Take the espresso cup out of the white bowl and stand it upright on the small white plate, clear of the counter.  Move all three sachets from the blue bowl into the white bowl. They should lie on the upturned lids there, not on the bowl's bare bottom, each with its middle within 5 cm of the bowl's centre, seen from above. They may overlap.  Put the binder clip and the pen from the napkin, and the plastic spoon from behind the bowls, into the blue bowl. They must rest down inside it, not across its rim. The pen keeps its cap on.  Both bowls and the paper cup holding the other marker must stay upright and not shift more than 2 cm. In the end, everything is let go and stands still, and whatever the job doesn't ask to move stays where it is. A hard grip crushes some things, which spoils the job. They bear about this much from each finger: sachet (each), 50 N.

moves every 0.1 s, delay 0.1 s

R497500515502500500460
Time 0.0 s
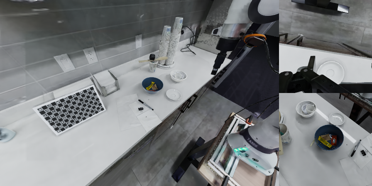C548 R605582361506598481437489423088e674502281

R494500530504499500460
R491500542505499501460
R490499552506499500460
R491499558506498500470
R491499559507498500481
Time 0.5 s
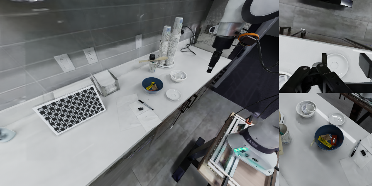C548 R601582371505599486437492423045e671501285

R491499560507498500491
R491498560507498499500
R492498558507498499500
R492499559507498499500
R491500559507498499500
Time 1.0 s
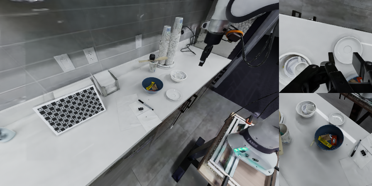C548 R598583387504600492438496422035e663500294

R492501558507497499500
R492506558507497499500
R492510558508497500500
R493513556507498500500
R494520552507498499500
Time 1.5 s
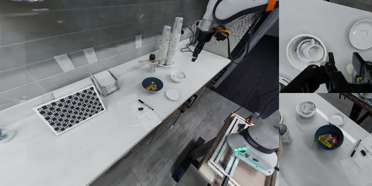C548 R593586406503600501439502421035e655501304

R495526548508498499500
R495529544508498499500
R496535536508497499500
R498539529507497499500
R500539523507497500500
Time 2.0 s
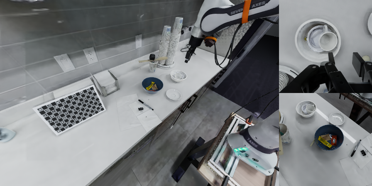C548 R590598418502600508440508421035e649503312

R503529516506498500500
R505525511506498500500
R506520508505498500500
R505517506505498500500
R505516505505498500500
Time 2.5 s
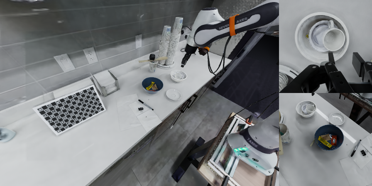C548 R589609422501599512441511420035e646504316

R505514505505499500500
R505512505504499499500
R505510505504500499500
R505509505504500500500
R504508505504500500500
